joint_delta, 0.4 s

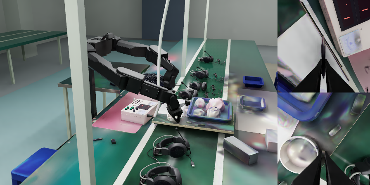R joints -72 21 89 -29 -78 26 52, 654 -223 76, 25 19 -95, 59 -80 0, 9. L joints 80 0 -99 40 39 -74 -27, 517 -9 103, -10 -14 -98, -87 50 2, 9. Camera 954 -1725 812, -33 88 -34, 94 35 0

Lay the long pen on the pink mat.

R479523492457488484519494 L512336478754776711221494
